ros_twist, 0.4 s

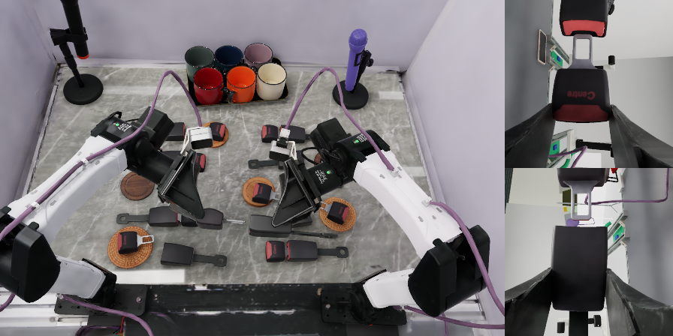R 103 -67 305, -45 89 -9, 16 -2 -99, 49. L 109 69 304, -44 -89 -8, -17 -1 98, 51. Camera -165 12 963, 49 -4 -87, 2 -100 6

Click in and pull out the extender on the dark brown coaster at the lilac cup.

right_twist: {linear: {x: 0.011, y: 0.001, z: 0.005}, angular: {x: 0.07, y: -0.07, z: -0.01}}
right_gripper: {position: 0.005}
left_twist: {linear: {x: -0.001, y: -0.001, z: 0.002}, angular: {x: 0.00, y: 0.00, z: 0.00}}
left_gripper: {position: 0.008}
